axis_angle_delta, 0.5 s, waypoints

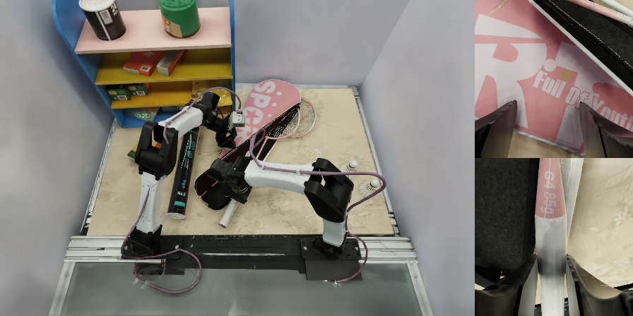R 173 16 51, 27 -5 -96, -42 -91 -7, 25. L 425 25 48, -3 -79 -62, -100 1 3, 60. Camera -166 10 954, 49 0 -87, 1 -100 0

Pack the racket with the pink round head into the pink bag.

right position: 4.5 1.0 -1.0; rotation: 0.00 -0.01 1.00 3.7; gripper: 0.0
left position: -0.5 0.5 -1.1; rotation: 0.86 0.47 0.18 2.8
